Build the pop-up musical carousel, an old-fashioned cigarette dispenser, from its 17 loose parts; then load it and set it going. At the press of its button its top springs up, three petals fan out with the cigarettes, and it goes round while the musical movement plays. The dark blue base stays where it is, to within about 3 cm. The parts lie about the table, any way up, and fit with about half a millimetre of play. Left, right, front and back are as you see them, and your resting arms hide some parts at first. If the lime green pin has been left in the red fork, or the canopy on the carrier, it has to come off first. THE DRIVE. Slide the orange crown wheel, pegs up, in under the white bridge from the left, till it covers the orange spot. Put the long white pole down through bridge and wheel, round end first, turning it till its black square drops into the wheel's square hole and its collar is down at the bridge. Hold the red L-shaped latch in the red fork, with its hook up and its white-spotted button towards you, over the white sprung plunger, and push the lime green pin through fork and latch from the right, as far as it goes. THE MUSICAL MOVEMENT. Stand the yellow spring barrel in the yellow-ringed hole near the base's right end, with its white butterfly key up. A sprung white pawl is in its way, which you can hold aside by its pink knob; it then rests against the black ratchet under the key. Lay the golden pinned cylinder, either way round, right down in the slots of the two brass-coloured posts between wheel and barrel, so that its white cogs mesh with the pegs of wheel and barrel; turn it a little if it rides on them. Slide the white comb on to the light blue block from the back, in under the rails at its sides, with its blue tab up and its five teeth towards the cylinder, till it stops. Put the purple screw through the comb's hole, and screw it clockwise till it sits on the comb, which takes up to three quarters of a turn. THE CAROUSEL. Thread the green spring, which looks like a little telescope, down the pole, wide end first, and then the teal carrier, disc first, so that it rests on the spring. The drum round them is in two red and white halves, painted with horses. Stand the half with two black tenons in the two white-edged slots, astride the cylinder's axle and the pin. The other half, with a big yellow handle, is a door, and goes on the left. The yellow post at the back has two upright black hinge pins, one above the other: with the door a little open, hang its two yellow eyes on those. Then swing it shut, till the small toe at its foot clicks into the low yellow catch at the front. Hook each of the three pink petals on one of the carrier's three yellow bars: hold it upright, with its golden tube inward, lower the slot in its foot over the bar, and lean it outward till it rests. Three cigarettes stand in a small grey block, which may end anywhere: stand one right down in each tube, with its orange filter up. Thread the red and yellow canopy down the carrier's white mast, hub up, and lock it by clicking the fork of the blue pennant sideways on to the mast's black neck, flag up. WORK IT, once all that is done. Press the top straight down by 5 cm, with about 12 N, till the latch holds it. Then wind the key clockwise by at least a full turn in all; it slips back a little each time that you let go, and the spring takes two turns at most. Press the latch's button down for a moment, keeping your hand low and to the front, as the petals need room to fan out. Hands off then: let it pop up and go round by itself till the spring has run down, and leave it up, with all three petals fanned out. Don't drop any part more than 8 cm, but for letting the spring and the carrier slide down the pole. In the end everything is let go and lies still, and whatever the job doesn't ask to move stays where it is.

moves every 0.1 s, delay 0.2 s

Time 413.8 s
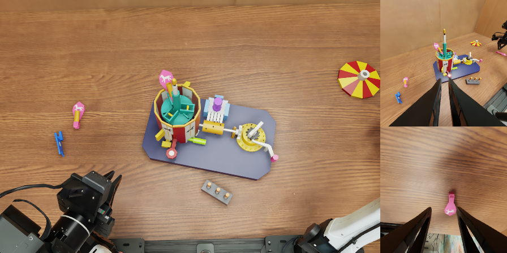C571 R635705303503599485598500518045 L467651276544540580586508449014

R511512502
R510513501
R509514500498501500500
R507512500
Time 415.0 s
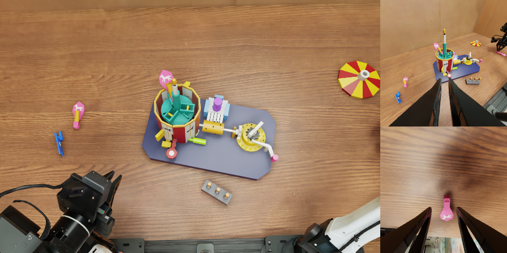C571 R638711302503598482599500516045 L467651276544540580586507449014

R503498503
R502499501
hold
hold
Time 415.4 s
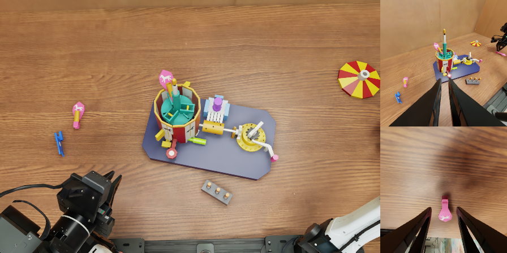C571 R639710303504598483599498516045 L467651276544540580586507449014

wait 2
R500506499
R501511498502499499500
R499513496
R493515489
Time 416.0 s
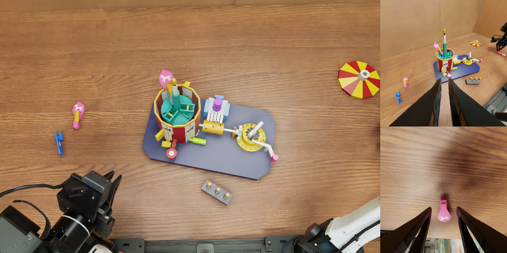C571 R641711304507599486599495515045 L467651276544540580586507449014

R491514488498498503500
R492514490498498503500
R491513490498498503500
R491514490498498503500
